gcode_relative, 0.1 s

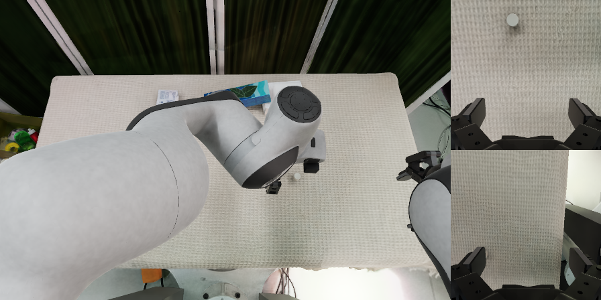R 311 -346 300, 1 0 -100, -100 -6 -1, 85. L 411 -105 144, 1 -1 -100, -100 1 -1, 85. Camera 172 -2 859, 37 2 -93, 6 -100 1

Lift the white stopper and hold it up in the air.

T2 G91 G1 X1.7 Y-9.9 Z-6.3 A0.1 B0.2 C0.5 S72.0
